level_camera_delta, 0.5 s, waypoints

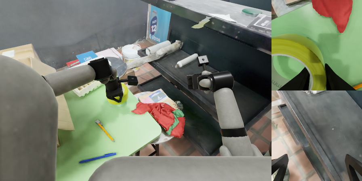R 318 460 512, 14 65 75, 98 -21 0, 89. L -86 491 417, 18 98 4, 20 1 -98, 23. Base. Camera 561, -1 72 69, 100 1 0

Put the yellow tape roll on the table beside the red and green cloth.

R500500500500500500500 L544503380498520500477
